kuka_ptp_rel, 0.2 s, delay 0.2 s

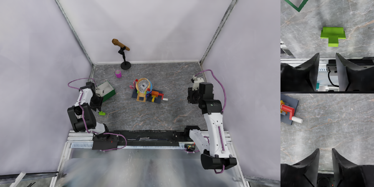R joints 0 46 59 -57 -3 -3, 213 -296 238, 71 5 -70, 8 -100 1, 27. L joints 17 83 54 -60 -2 22, 190 383 85, 0 4 -100, -9 -100 -4, 32. Camera -173 0 971, 50 5 -87, 1 -100 -5

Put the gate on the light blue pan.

R: GRIP(27.0)
